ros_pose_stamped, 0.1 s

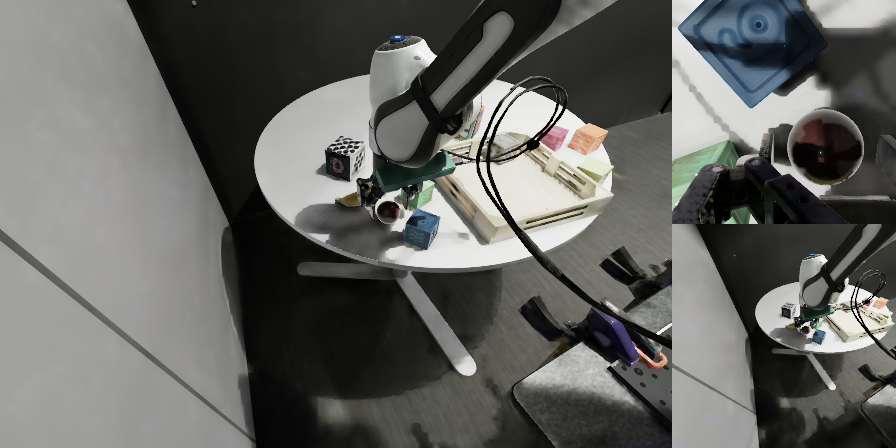R 585 229 31, -1 -1 -100, 18 98 -1, 74. Camera 146 532 534, 65 -26 -71, -43 -90 -7
pose: {position: {x: 0.5849, y: 0.2292, z: 0.0315}, orientation: {x: -0.088, y: -0.996, z: 0.003, w: 0.003}}
gripper: {position: 0.0742}

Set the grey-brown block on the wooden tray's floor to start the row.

pose: {position: {x: 0.5797, y: 0.2269, z: 0.0614}, orientation: {x: -0.088, y: -0.996, z: 0.003, w: 0.004}}
gripper: {position: 0.0746}
